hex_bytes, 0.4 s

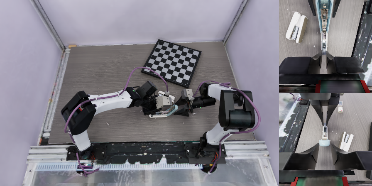R 156 875 381, -95 30 -5, -5 1 100, 44. L 44 891 375, 59 81 1, 4 -1 -100, 11. Camera 948, -4 87 48, 100 4 0

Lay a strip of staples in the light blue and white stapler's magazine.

8008008008008008007EF8047F682C800800800EA9
